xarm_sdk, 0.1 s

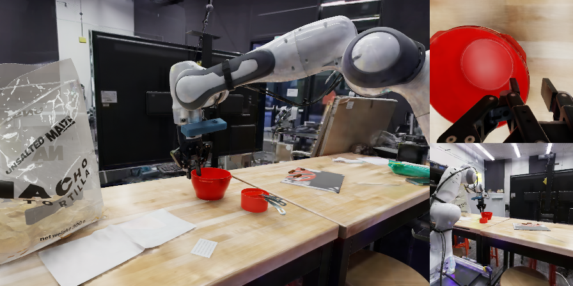R 653 188 89, -3 -13 -99, 6 99 -14, 32. Camera -7 616 330, 78 -60 -17, -60 -80 4
arm.set_servo_cartesian([652.5, 188.2, 89.2, -172.2, -1.1, 176.3])
arm.set_gripper_position(306)

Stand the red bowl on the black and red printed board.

arm.set_servo_cartesian([652.7, 185.2, 76.5, -172.8, 0.0, 176.5])
arm.set_gripper_position(305)
